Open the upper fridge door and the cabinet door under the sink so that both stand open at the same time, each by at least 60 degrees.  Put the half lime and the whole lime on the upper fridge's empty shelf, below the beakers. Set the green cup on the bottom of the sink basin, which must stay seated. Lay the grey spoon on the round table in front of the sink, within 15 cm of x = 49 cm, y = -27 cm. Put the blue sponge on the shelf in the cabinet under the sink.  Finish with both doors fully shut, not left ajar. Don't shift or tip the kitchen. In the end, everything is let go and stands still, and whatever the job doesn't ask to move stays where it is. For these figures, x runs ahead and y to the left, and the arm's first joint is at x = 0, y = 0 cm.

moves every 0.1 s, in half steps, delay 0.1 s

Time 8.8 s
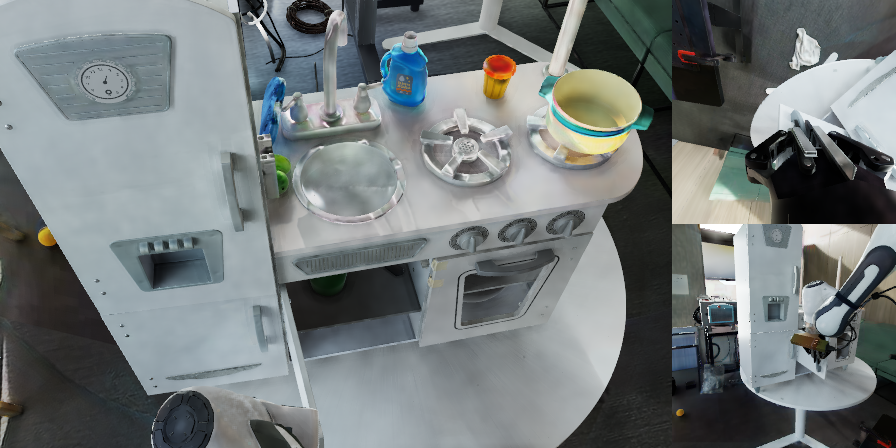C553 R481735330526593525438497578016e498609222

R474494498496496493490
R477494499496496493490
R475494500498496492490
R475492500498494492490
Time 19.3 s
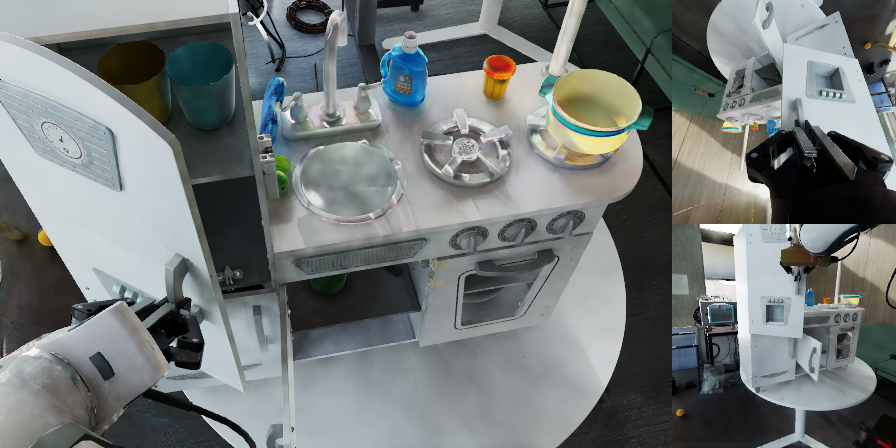C553 R454648336528563573407500536014e495618186

R421496447495532503490
R419496451494532506490
R413496457492532507490
R407496459490532507490
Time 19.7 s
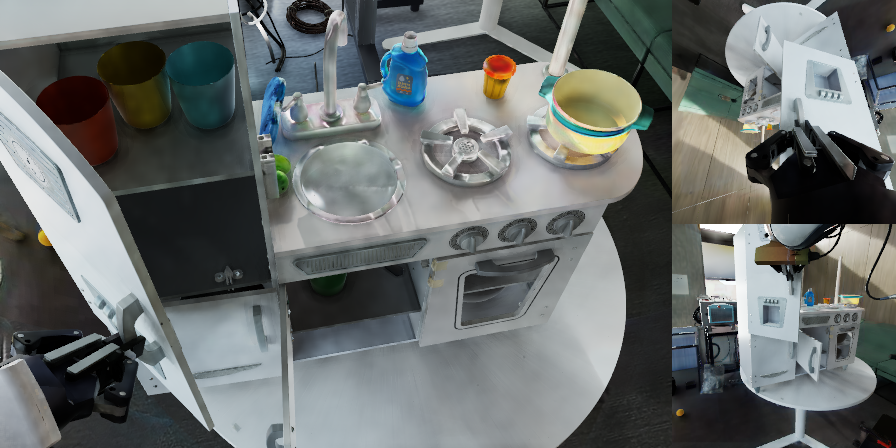C553 R444648327542561567415500553014e487620187

R401496465489534508490
R396496468487532509490
R393496474486532512490
R391496480487530514490
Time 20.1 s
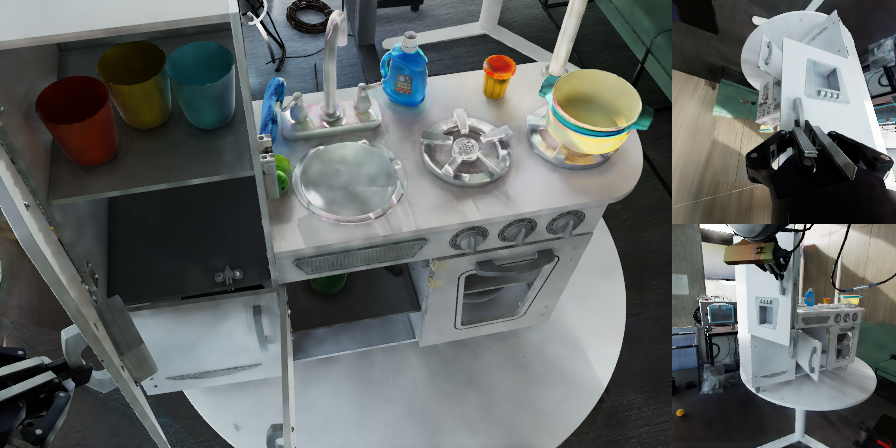C553 R432648320556559558428500570014e476621194

R412496489485518515490
R416496496486514517490
R422496499486510517490
R424496503489510517490
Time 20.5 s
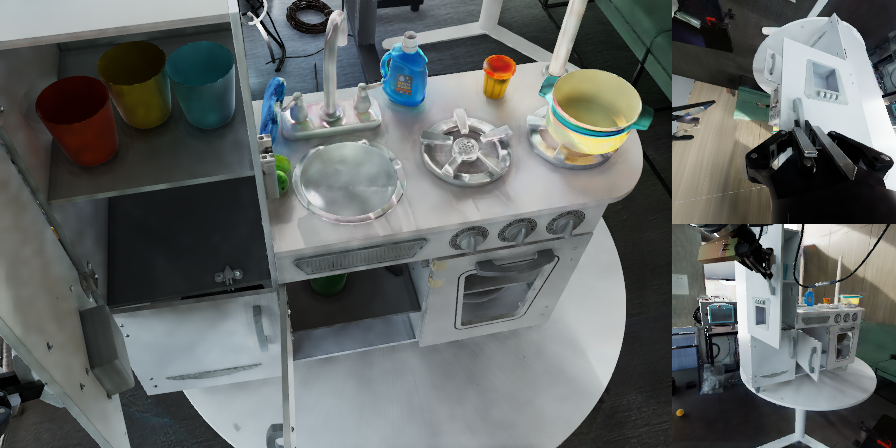C553 R423648318563561548439501579014e465625204

R428496505492508514490
R440496507493502513490
R446496509495500512490
R448496510495498512490
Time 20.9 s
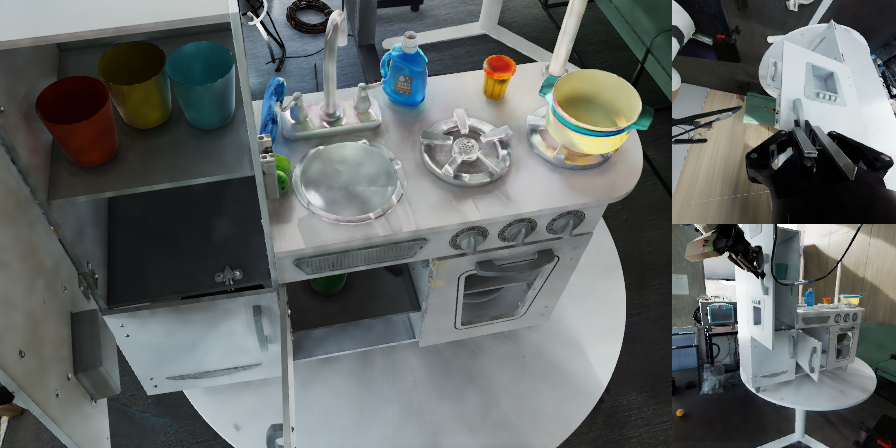C553 R418648317566562543445501584015e459629210

R448496510495498512490
R447496511495498512490
R447496511495498512490
R447496511495498512490
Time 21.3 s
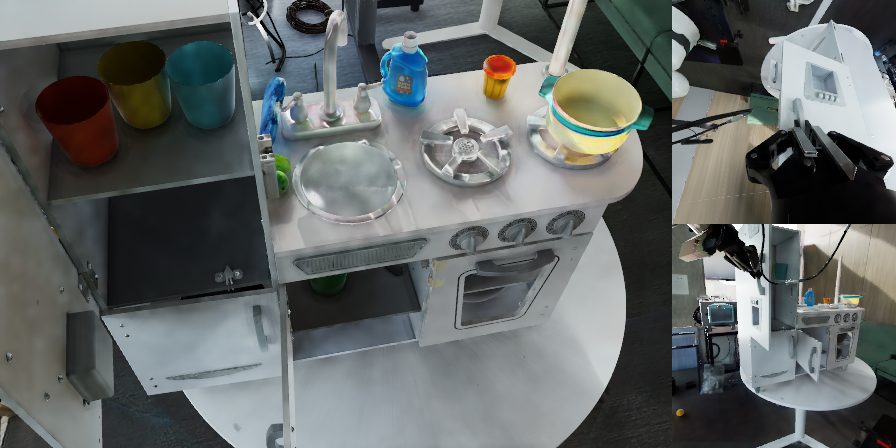C553 R415648317567562540449500586015e455632213

R452496512495496512490
R457496512495494512490
R461496512495490512490
R466496512493490513490
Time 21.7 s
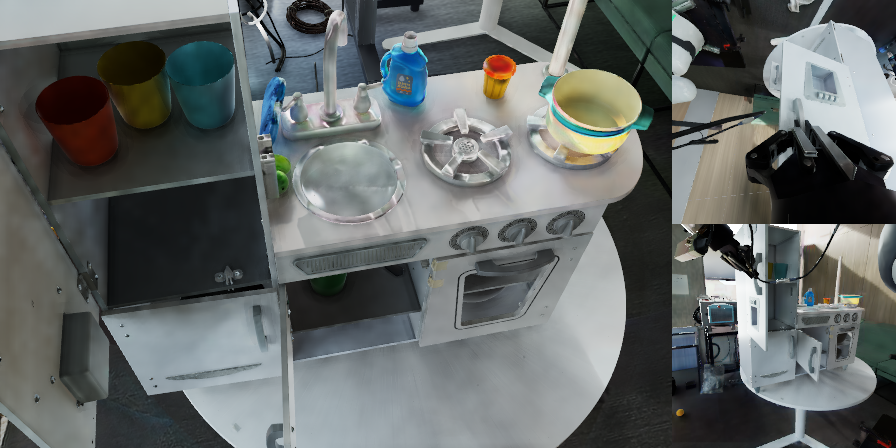C553 R413648317569562538452500588015e452635216

R466496514493488513490
R468496513493488513490
R473496513494488510490
R479496511495490507490
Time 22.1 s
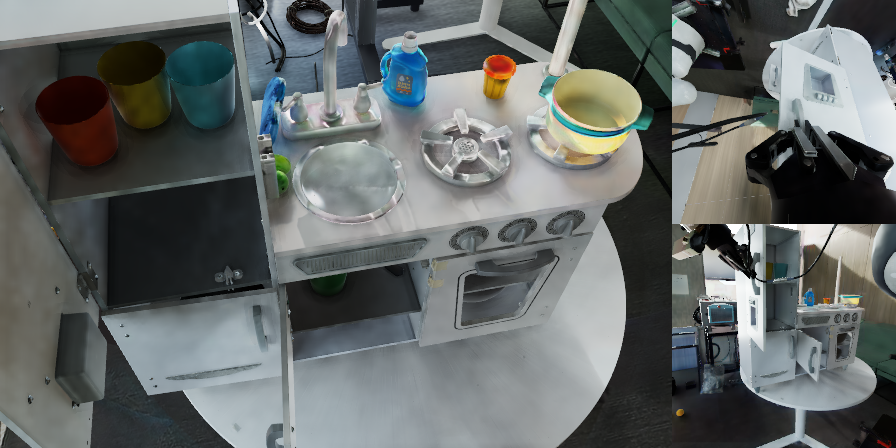C553 R411648317566565538451500587015e451635217

R484496513496490505490
R486496512497492504490
R491496512497492504490
R493496513498494501490
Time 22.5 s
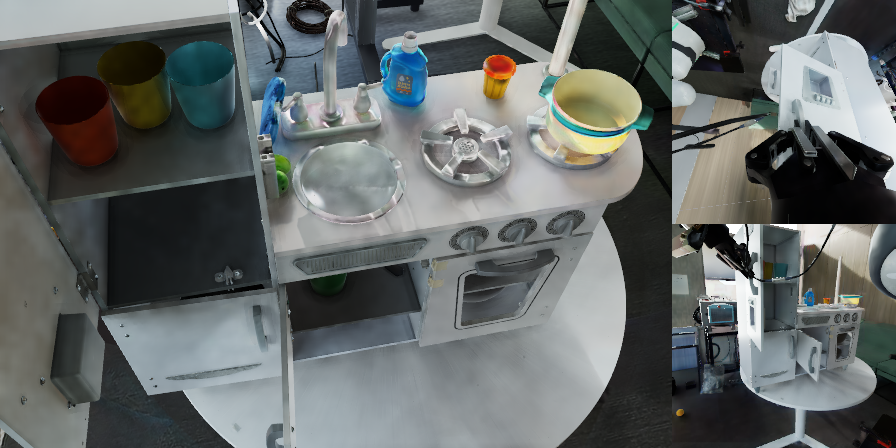C553 R410648317565566538449500586015e451635218

R495496512
R496496514
R498496513
R500496512
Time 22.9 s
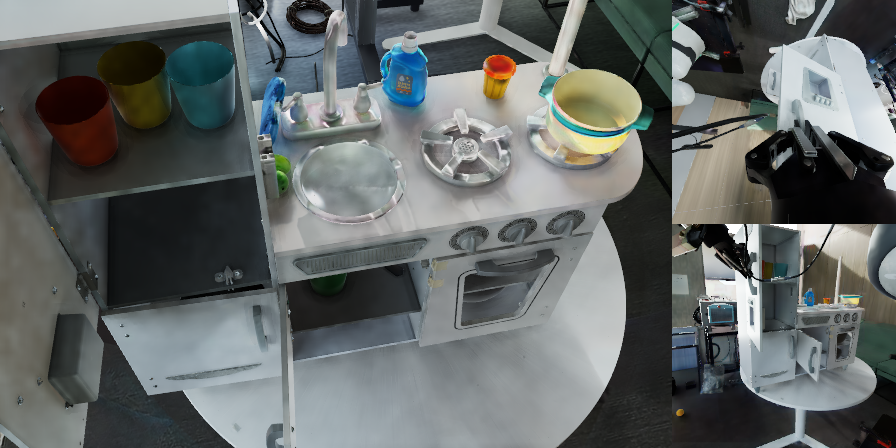C553 R409648317564567538448501586015e451635218

R502496512
R502496512
R502496512
R502496512
R502496512
R502496512
R502496512502498499514
R500496512
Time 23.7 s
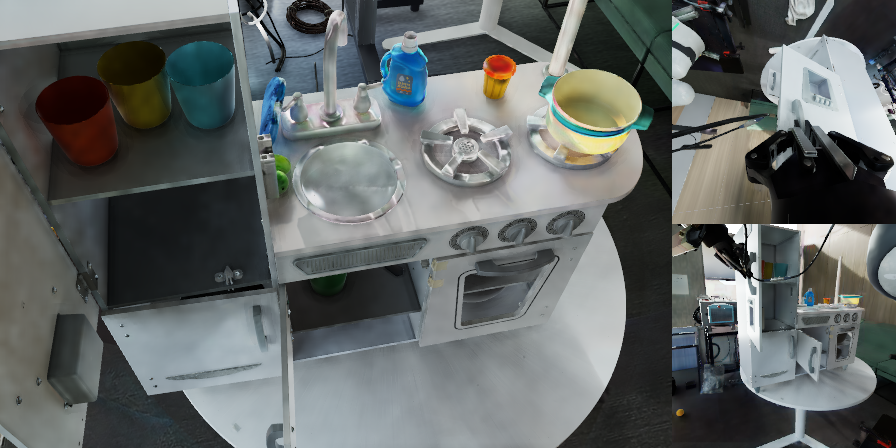C553 R409648317564567538448501586015e451636219

R491492509502498499517
R489486501502502499509
R485474469501496502506
R484464441499488503500
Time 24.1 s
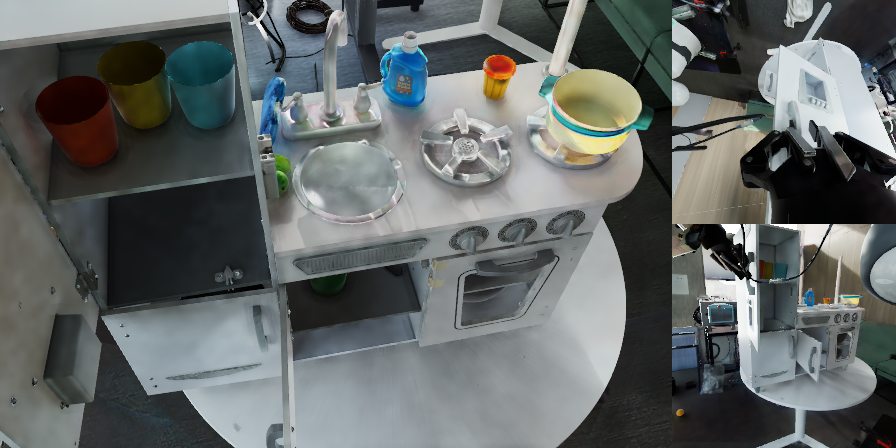C553 R405649319561568540445501583034e451635218

R508464414496480505500
R534466399493474508500
R557474403490474510500
R582492412483470511500
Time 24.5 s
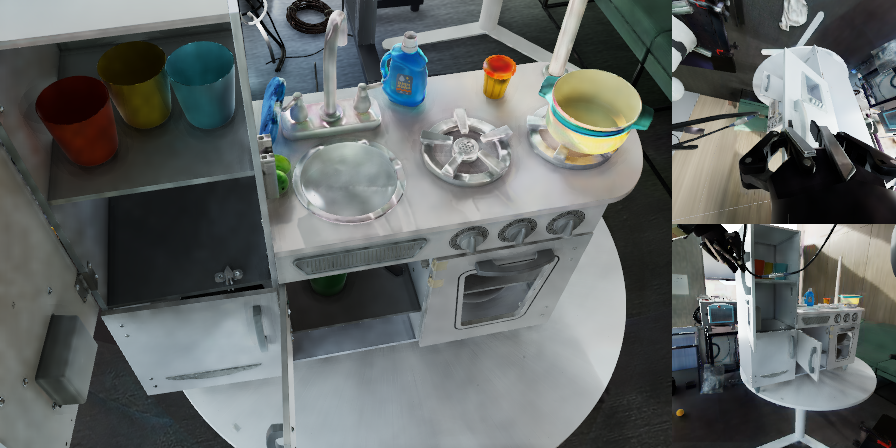C553 R403642308554569548436498576036e457631210

R575512445484476509500
R581528456483472507500
R565538474485478501500
R556536481488482500500
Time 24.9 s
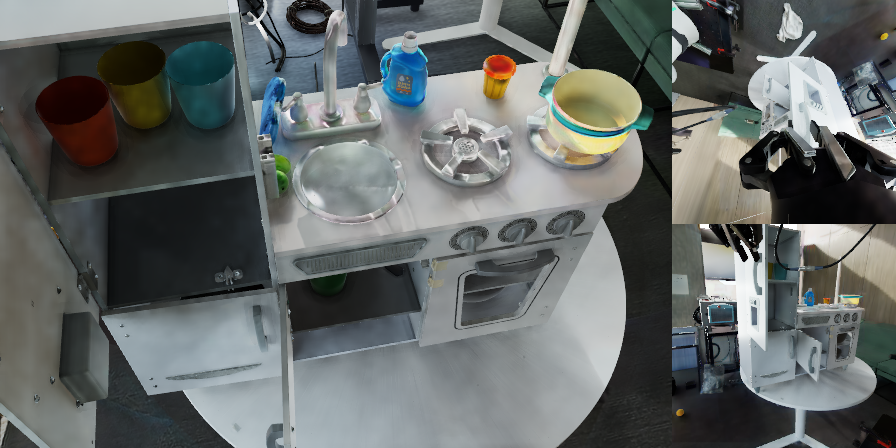C553 R411639299542575551426497567036e474621198

R568536495487474498500
R587530509489464497500
R606528527489456497500
R611532537489454497500
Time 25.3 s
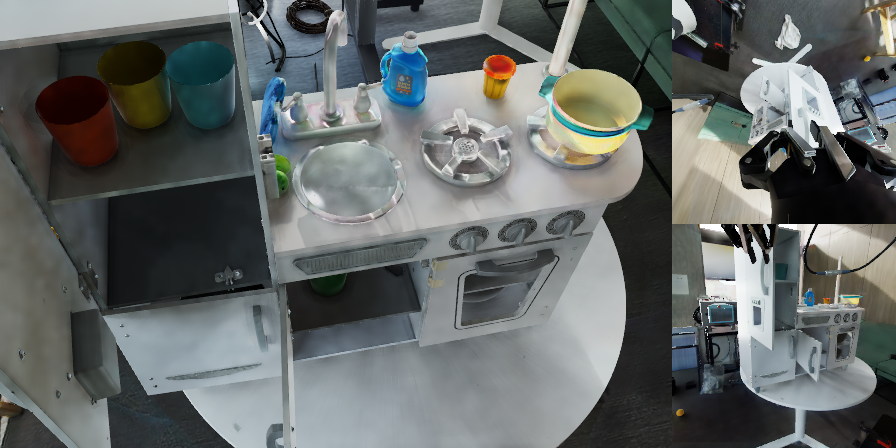C553 R418640300531579553415498553036e487617193

R596536530493464495500
R595542528491464496500
R594544526491462496500
R582544517491468496500
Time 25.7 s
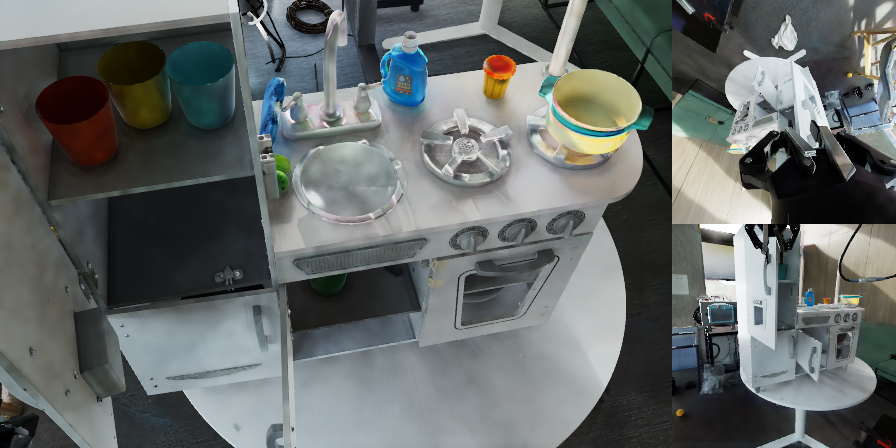C553 R430639309517580557405498532036e499616188

R587546521489466497500
R587550526489462497500
R575552521489466497500
R578558526489464497500
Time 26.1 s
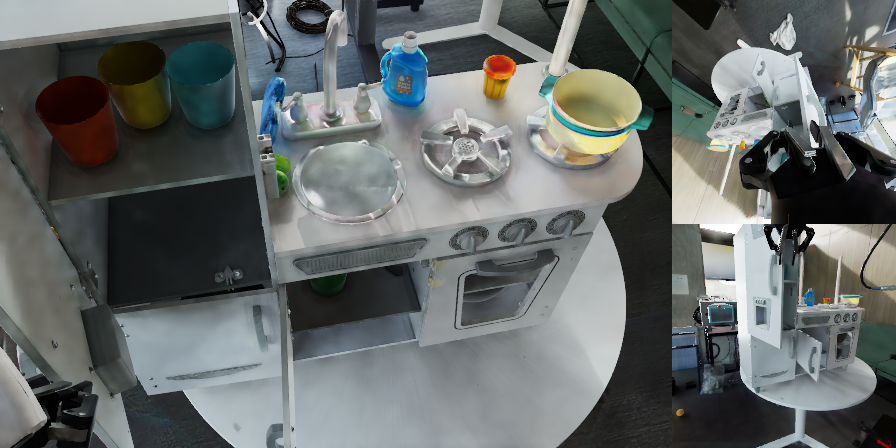C553 R441638315507581558401498514036e506616185

R575564532489462497500
R565566528490464499500
R567570534492462498500
R564572538494460497500
